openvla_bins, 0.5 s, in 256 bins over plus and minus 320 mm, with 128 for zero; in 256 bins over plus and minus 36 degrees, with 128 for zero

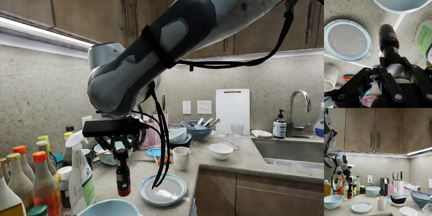R -137 156 529, 1 90 45, -99 5 -10, 36. Camera 585, -4 -99 -16

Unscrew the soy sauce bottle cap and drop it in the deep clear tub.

128 141 130 127 126 128 0
